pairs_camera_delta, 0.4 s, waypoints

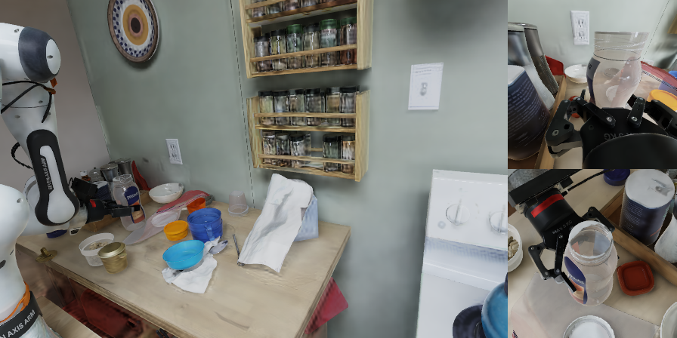R -435 129 1056, 65 -6 76, 76 14 -63, 87. Camera 516, -10 -94 -34

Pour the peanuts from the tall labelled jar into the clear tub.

position x=-38 y=-4 z=-56 rotation rx=-2.1 ry=+1.0 rz=+2.7 grip=-1
